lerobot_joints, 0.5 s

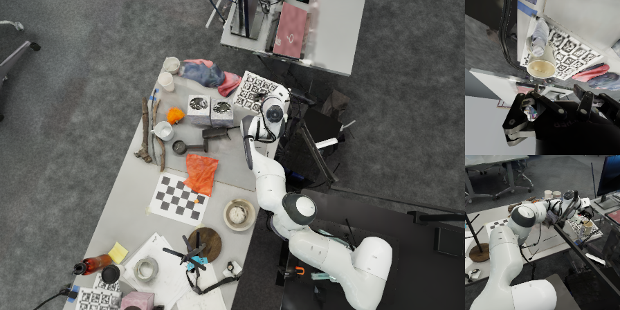R joints -10 81 -67 -75 77 150 -7, 481 -717 146, 12 -64 -76, 96 26 -7, 87. Camera 503 -60 1437, 6 -23 -97, -97 -23 0
{"j1.pos": -9.7, "j2.pos": 81.4, "j3.pos": -67.0, "j4.pos": -75.3, "j5.pos": 76.5, "j6.pos": 150.0, "j7.pos": -7.3, "grip.pos": 100}

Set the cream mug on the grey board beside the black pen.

{"j1.pos": -12.6, "j2.pos": 85.3, "j3.pos": -64.4, "j4.pos": -71.1, "j5.pos": 76.7, "j6.pos": 152.9, "j7.pos": -5.7, "grip.pos": 39}
